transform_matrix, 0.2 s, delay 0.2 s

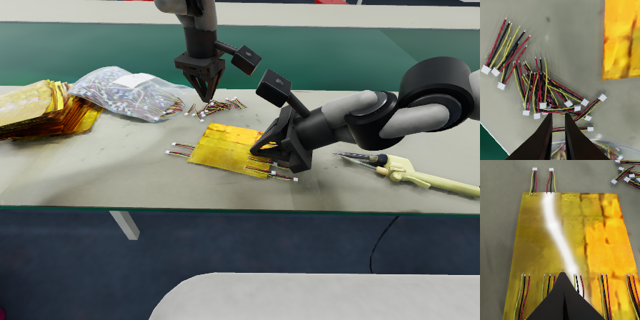R 366 27 14, 21 76 -62, 97 -26 0, 0. L 511 128 36, 0 0 -100, -93 36 0, 11. Base. Camera 62 59 302, 70 0 -72, 1 -100 1
right matrix: 0.157 0.965 0.208 0.366 0.597 -0.260 0.759 0.027 0.787 0.005 -0.617 0.014; gripper: 0.000
left matrix: -0.365 -0.931 -0.005 0.511 -0.931 0.365 -0.004 0.128 0.006 0.003 -1.000 0.036; gripper: 0.011
base: 0.000 0.000 0.000

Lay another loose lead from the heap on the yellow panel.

left matrix: -0.392 -0.920 0.002 0.521 -0.920 0.392 -0.006 0.123 0.005 -0.004 -1.000 0.037
